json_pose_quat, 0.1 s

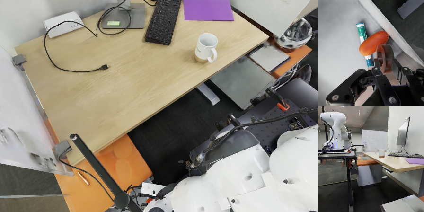R 114 487 -327, 5 -1 -100, -68 -73 -2, 28. Camera 163 445 676, 37 -26 -89, -56 -83 1
{"arm": {"position": [0.114, 0.487, -0.327], "rotation": [0.003, -0.931, 0.364, -0.025], "gripper": 0.028}}

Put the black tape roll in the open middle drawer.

{"arm": {"rotation": [0.002, -0.932, 0.363, -0.025], "gripper": 0.037}}
